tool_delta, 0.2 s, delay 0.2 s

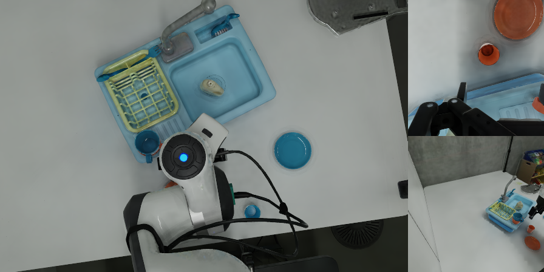R -27 991 17, 2 100 0, -99 2 -14, 87. Camera 1154, 0 100 7, 100 0 0

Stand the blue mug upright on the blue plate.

R472552449497513499501
